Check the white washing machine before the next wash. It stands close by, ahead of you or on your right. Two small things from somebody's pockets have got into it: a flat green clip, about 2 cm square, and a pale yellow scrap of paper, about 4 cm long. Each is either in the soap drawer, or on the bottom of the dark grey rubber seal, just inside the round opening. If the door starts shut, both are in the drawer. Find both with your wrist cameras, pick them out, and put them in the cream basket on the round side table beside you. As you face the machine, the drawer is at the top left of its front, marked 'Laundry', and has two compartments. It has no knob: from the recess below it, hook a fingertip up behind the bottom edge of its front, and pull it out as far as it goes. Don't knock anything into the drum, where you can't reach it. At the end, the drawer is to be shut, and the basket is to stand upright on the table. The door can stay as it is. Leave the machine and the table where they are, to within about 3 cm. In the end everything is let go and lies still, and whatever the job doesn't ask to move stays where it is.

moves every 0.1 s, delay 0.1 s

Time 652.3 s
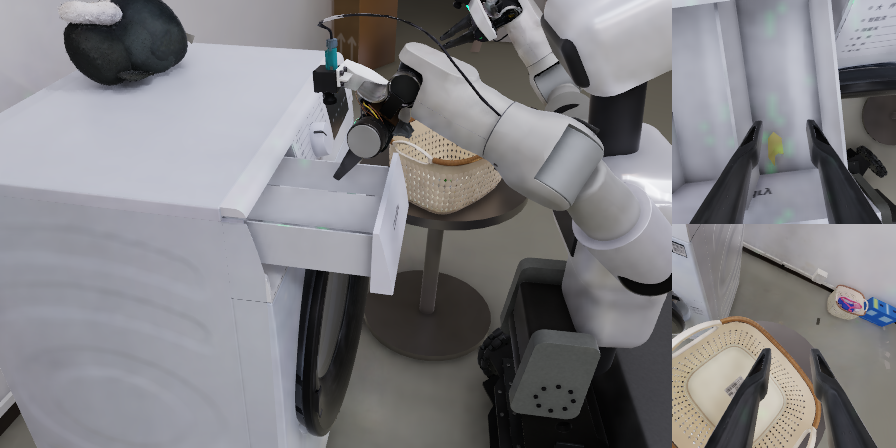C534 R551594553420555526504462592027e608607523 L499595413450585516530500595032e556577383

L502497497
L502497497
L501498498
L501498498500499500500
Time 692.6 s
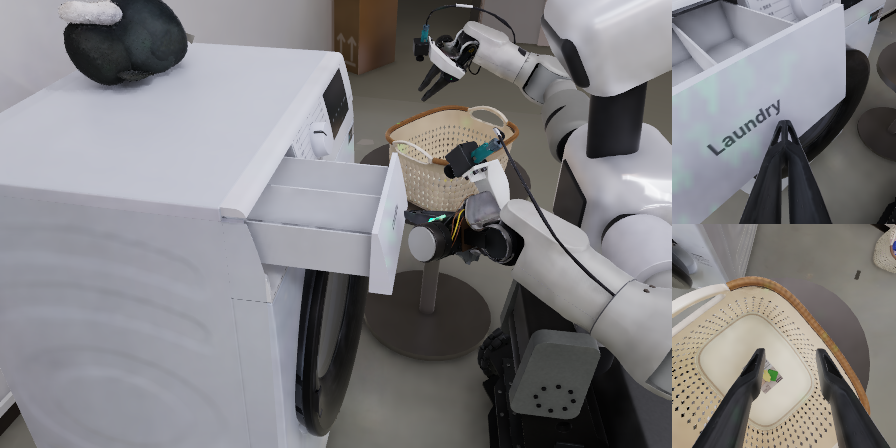C534 R542622552444581518494474596035e604607523 L520604402437529572578513562000e578602342

L488501502502496500500
L490502502501497500500
L490502502501497500500
L487502502502496501500
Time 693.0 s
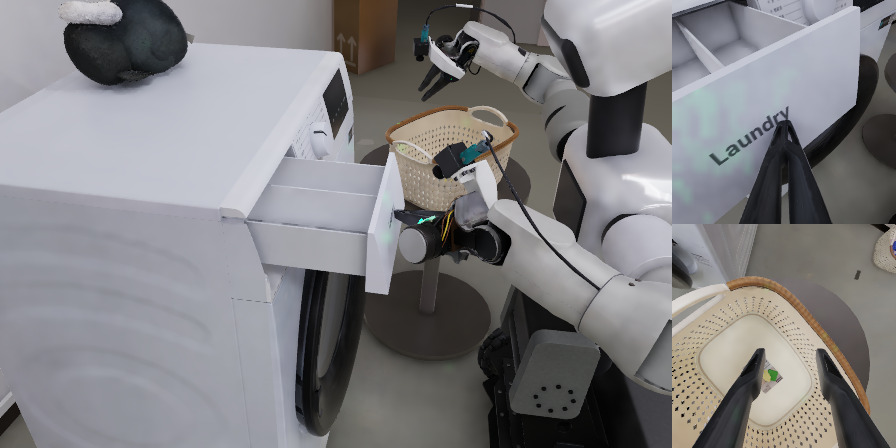C534 R542622552444581518494474596035e604607523 L516605403434527570575512565000e575601343

L489502502501497500500
L489502502501496500500
L487502502502495500500
L490502502501497500500
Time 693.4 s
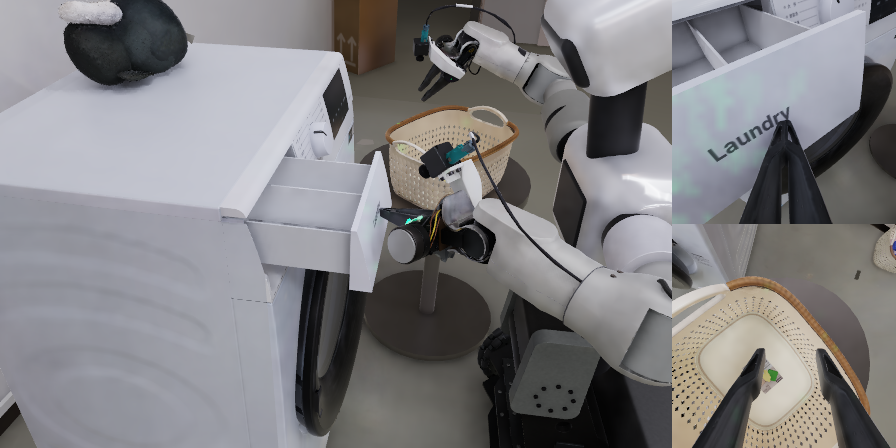C534 R542622552444581518494474596035e604607523 L511605404430524567571511570000e572599345

L489502502501497500500
L487502502502495500500
L490502501501496500500
L490502502501497501500
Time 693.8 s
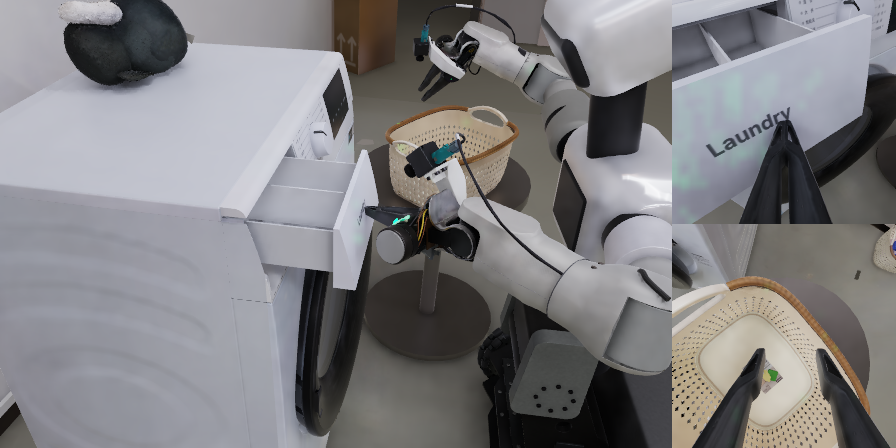C534 R542622552444581518494474596035e604607523 L507605405426521564567509574000e569598347

L486502502502496501500
L489502501501497500500
L490502501501496500500
L487502502502495501500
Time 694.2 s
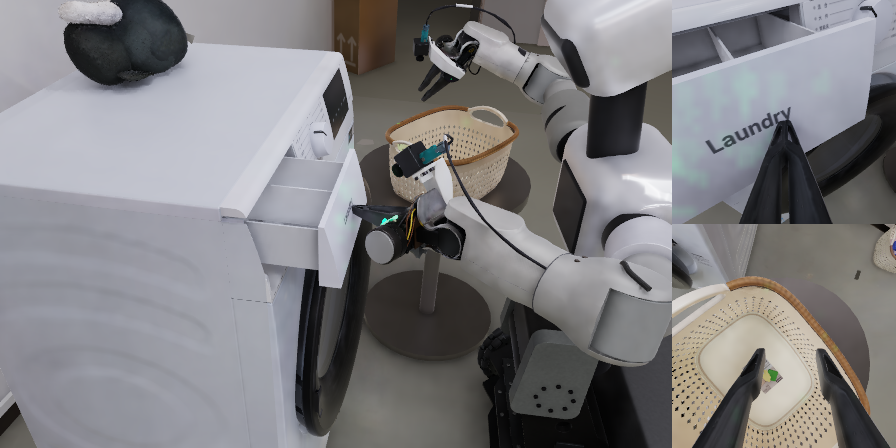C534 R542622552444581518494474596035e604607523 L503605406423519561563509577000e566597349

L489502502502496500500
L490502502502497500500
L487502502502496501500
L490502502501496501500
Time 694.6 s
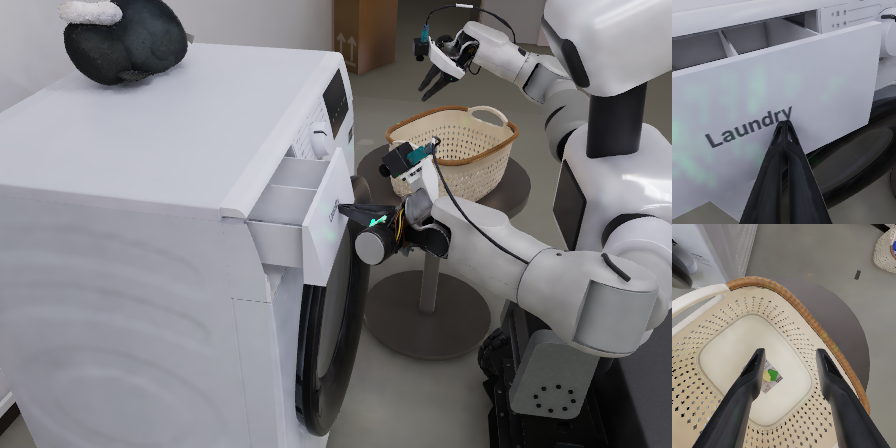C534 R542622552444581518494474596035e604607523 L498605407419515557558507581000e562597351

L490502502501496500500
L487501503502496500500
L489501502501497501500
L490502502501497501500
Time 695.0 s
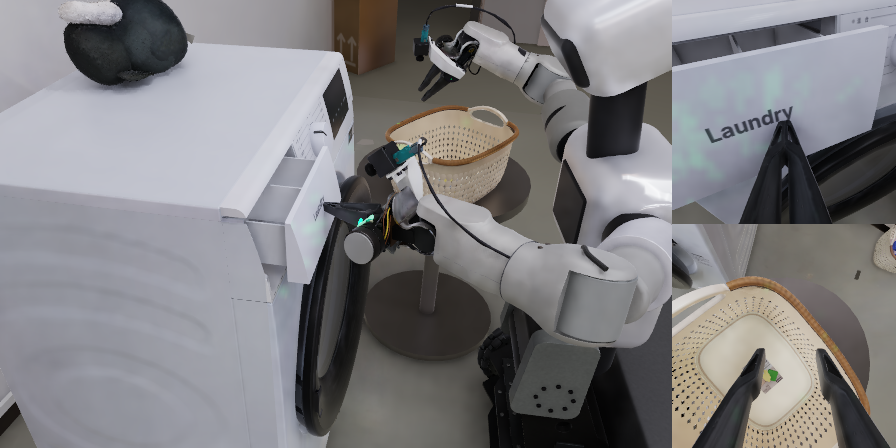C534 R542622552444581518494474596035e604607523 L493605407416513553554506584000e559597354

L487502502502495501500
L490502502502496501500
L490502502501497501500
L487501502502496501500
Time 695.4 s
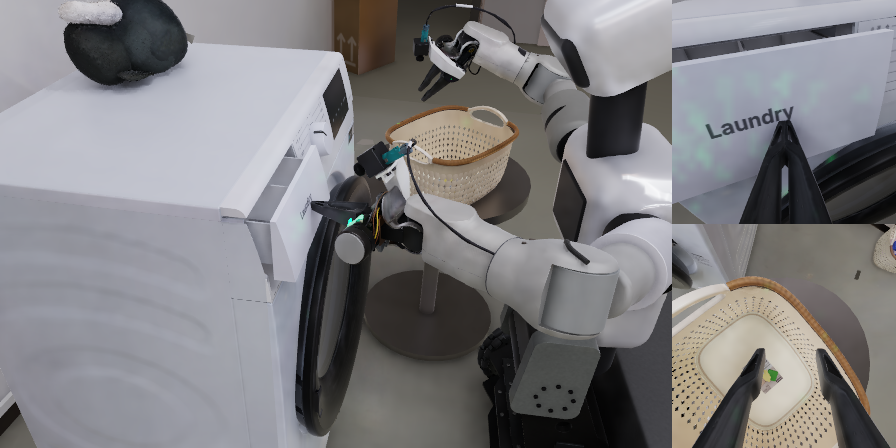C534 R542622552444581518494474596035e604607523 L489605408413510548549505587000e556597357

L490501502502496500500
L492502502
L491502502501498501500
L493502501
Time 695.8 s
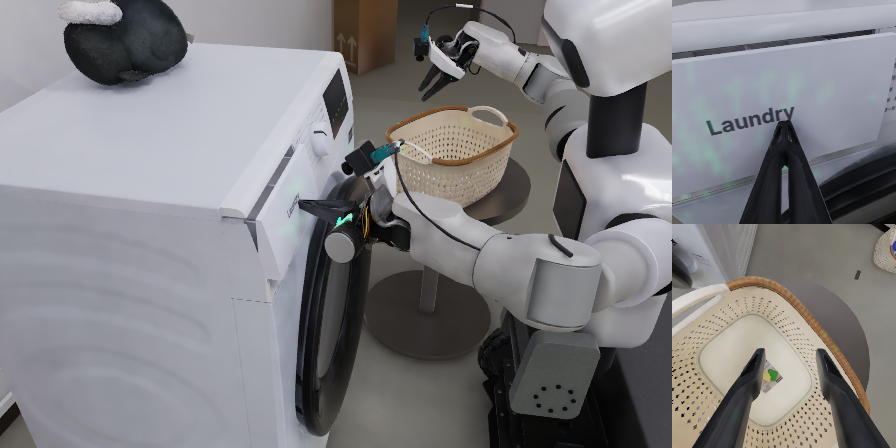C534 R542622552444581518494474596035e604607523 L485605409411507545545504589000e554598360

L495502501
L495502501
L495502501
L496502501
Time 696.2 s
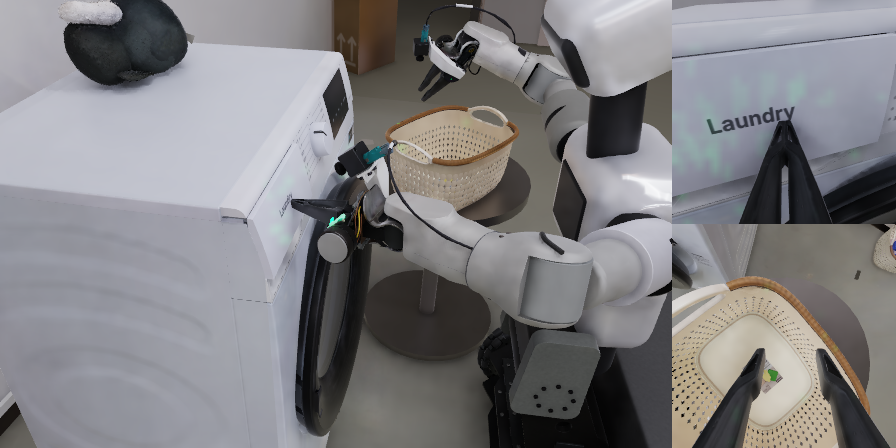C534 R542622552444581518494474596035e604607523 L483605409410506544544503590000e552598361

L497501501
L501500500
L505498499
L514490497
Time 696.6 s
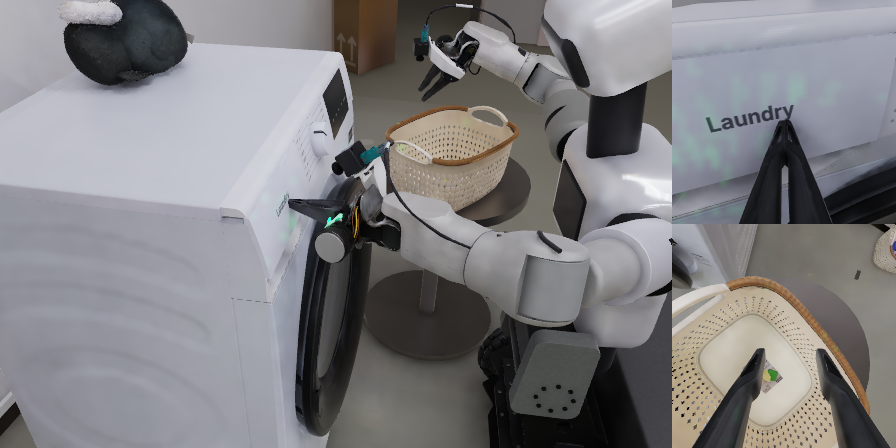C534 R542622552444581518494474596035e604607523 L482605410410507544544503590000e553598361

L521484496
L525480496500500500540
L527480495500500500540
L516487497500501500530
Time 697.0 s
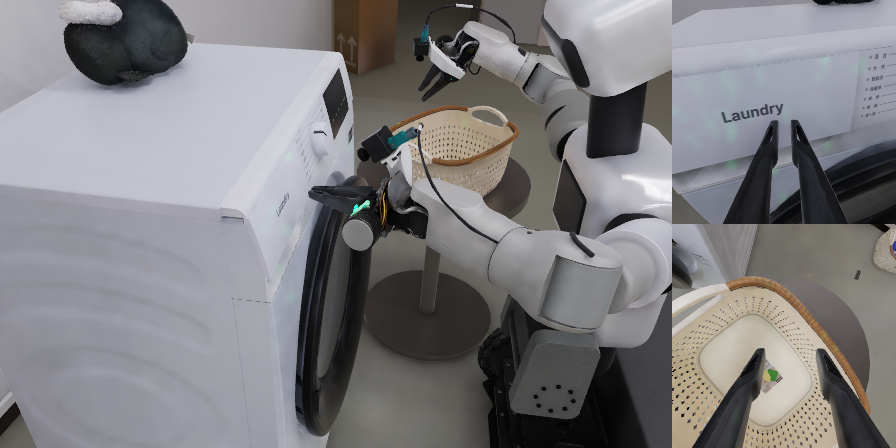C534 R542622552444581518494474596035e604607523 L491599408410508544544503590020e557596357

L504496500500501500510
L500500501
hold
hold
L495503501500500500460
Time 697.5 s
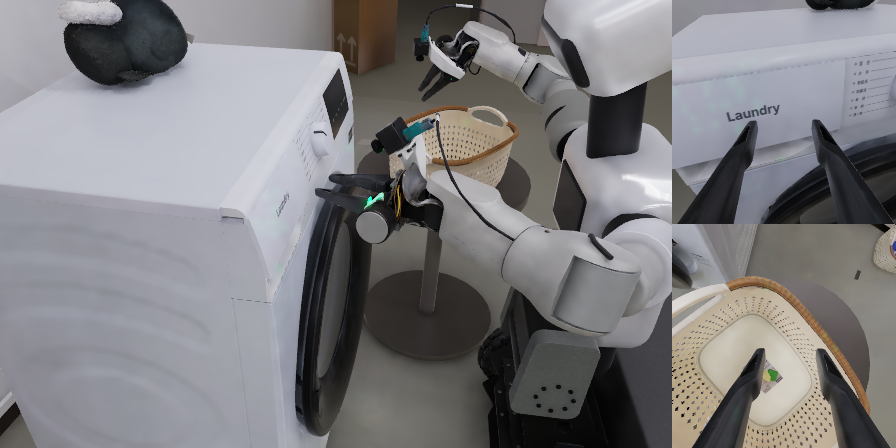C534 R542622552444581518494474596035e604607523 L494596407411508544544503590040e559595355

L491507502500500500460
L490509502500500500474
L490509502499500500494
L490510502
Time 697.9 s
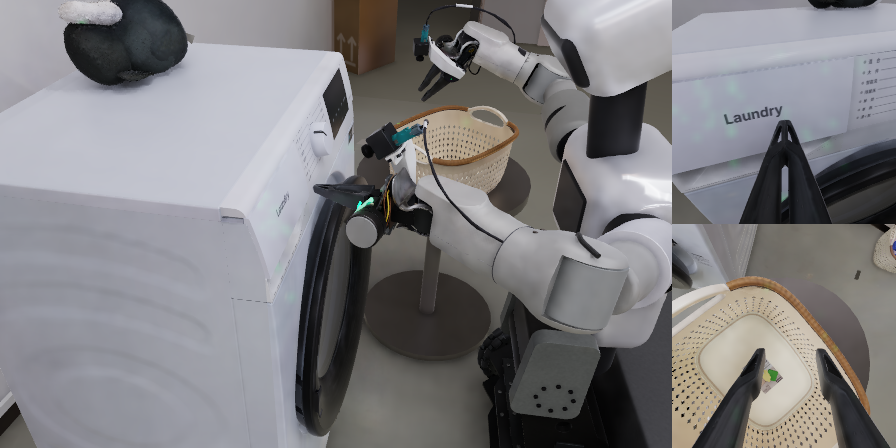C534 R542622552444581518494474596035e604607523 L490599408411507544544503590000e557595357

L490510502
L490510502
L490509503
L490509503
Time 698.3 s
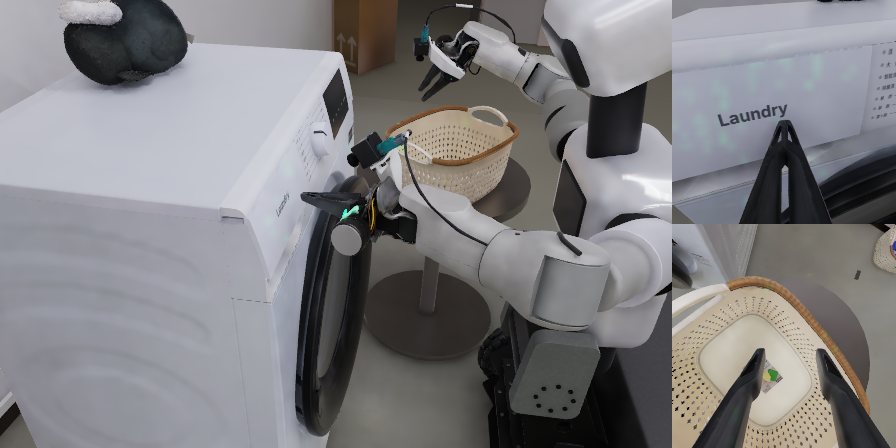C534 R542622552444581518494474596035e604607523 L486602409410507544544504590000e555597359

L490509502
L492507501
L494505501
L496503501
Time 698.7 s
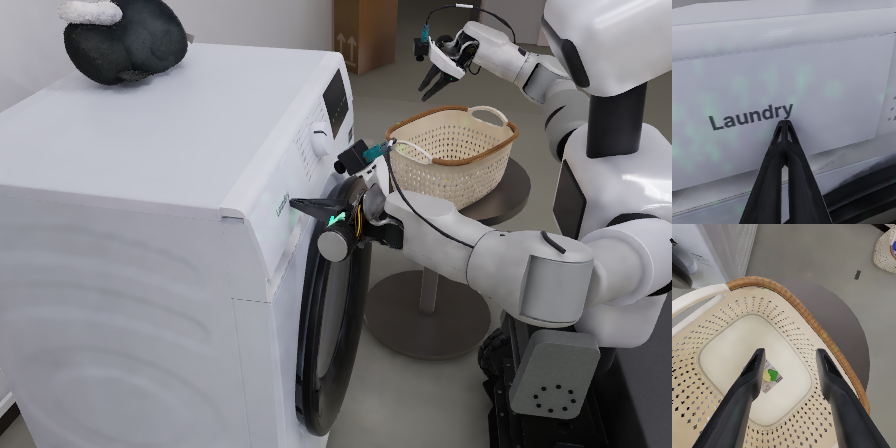C534 R542622552444581518494474596035e604607523 L483605409410507544544504590000e552598361

L497502501
L496501501
L496501501
L497501501
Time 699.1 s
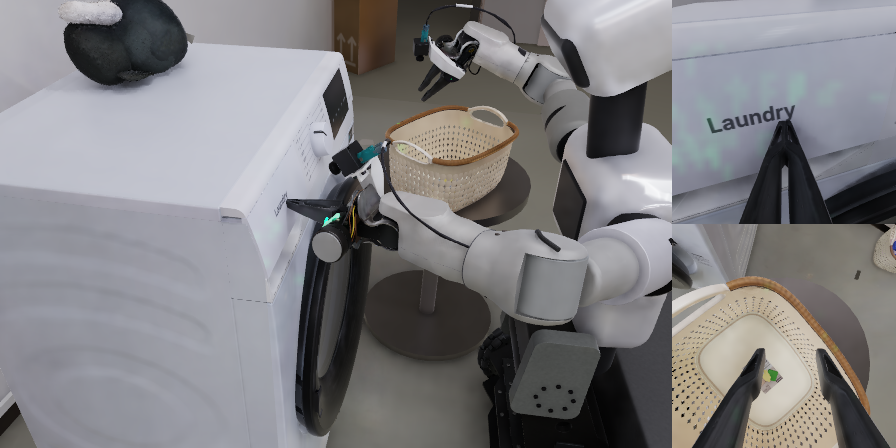C534 R542622552444581518494474596035e604607523 L481605410411508544544504589000e552598362

L500500500
L500500500
L502500500
L504501500
